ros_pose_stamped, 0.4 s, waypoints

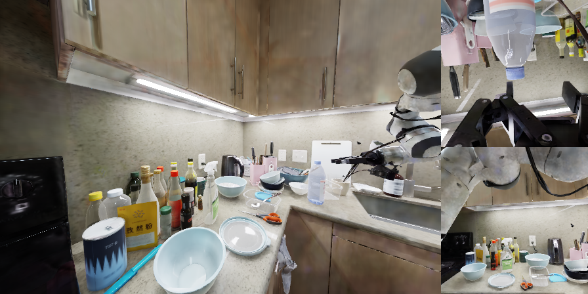R 481 -380 260, 80 56 -22, -55 83 9, 65. Camera 176 480 391, 89 -46 -7, -46 -89 0
pose: {position: {x: 0.4807, y: -0.3797, z: 0.2599}, orientation: {x: -0.199, y: 0.755, z: 0.216, w: 0.587}}
gripper: {position: 0.0652}

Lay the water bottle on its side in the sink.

pose: {position: {x: 0.4917, y: -0.3957, z: 0.2584}, orientation: {x: -0.210, y: 0.736, z: 0.177, w: 0.619}}
gripper: {position: 0.0654}
